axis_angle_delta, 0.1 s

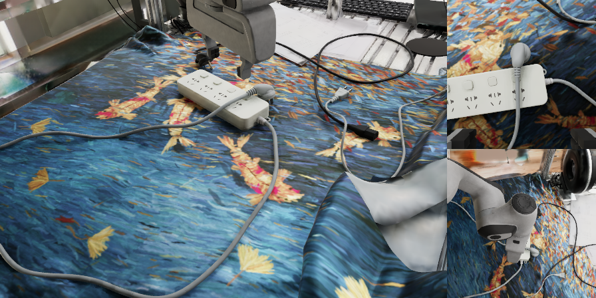R 574 -7 128, 0 0 -100, -40 -92 0, 78. Camera 87 -327 427, 63 44 -65, 54 -84 -5

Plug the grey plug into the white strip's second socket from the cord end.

position: 0.7 0.0 -0.6; rotation: -0.09 0.00 -1.00 0.3
